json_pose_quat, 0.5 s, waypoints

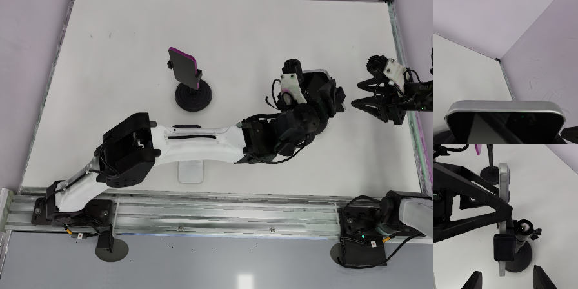R 237 -287 252, 35 71 -61, 90 -43 2, 45. L 270 -197 235, 86 -49 -14, -31 -72 62, 71. Camera -143 17 886, 37 2 -93, 3 -100 -1
{"right": {"position": [0.237, -0.287, 0.252], "rotation": [0.228, -0.756, -0.482, -0.379], "gripper": 0.045}, "left": {"position": [0.270, -0.197, 0.235], "rotation": [0.371, 0.753, 0.061, 0.540], "gripper": 0.071}}

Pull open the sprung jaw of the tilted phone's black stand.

{"right": {"position": [0.247, -0.273, 0.238], "rotation": [0.220, -0.765, -0.468, -0.383], "gripper": 0.046}, "left": {"gripper": 0.060}}
